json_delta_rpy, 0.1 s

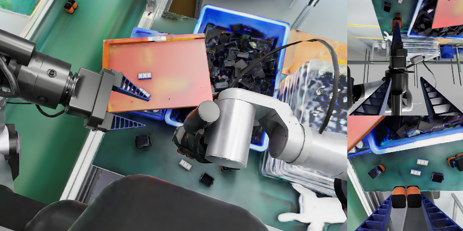R 268 -15 186, 5 20 -98, -13 -97 -20, 55. L 282 103 365, 14 -81 -57, 99 17 0, 57. Camera 143 -10 835, 30 10 -95, 30 -95 0

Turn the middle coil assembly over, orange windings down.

{"right": {"position": {"x": 6.4, "y": 1.3, "z": 4.5}, "rotation": {"roll": 2.9, "pitch": -0.2, "yaw": 2.2}, "grip": 0.41}}
